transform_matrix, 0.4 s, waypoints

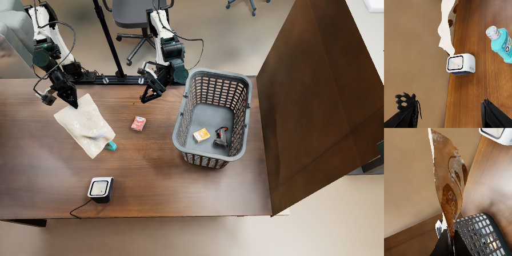R 383 -67 346, 76 52 -38, -39 -9 -91, 2. L 362 215 360, 54 -74 -41, -69 -10 -72, 56. Camera 919 392 1192, -45 1 -89, 0 100 1
right matrix: 0.511 -0.395 0.764 0.383 -0.849 -0.094 0.519 -0.067 -0.133 -0.914 -0.383 0.346; gripper: 0.002
left matrix: -0.491 -0.685 0.538 0.362 -0.668 -0.101 -0.737 0.215 0.559 -0.721 -0.408 0.360; gripper: 0.056

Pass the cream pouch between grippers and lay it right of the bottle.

right matrix: 0.280 -0.366 0.888 0.398 -0.954 -0.001 0.300 -0.128 -0.109 -0.931 -0.349 0.297; gripper: 0.000
left matrix: -0.391 -0.692 0.606 0.369 -0.716 -0.186 -0.673 0.288 0.579 -0.697 -0.423 0.374; gripper: 0.060
